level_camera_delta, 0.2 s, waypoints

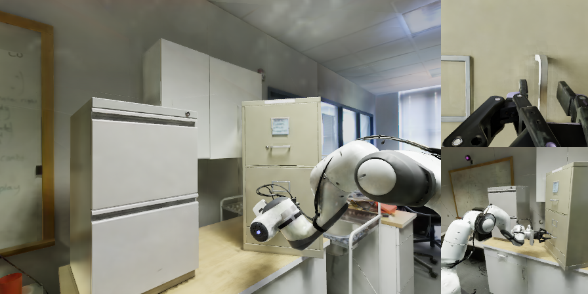R 295 302 1024, 49 6 87, -2 100 -6, 40. Camera 525, 0 -1 100, 100 1 0

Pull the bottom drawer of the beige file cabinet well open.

R502504517497499499496
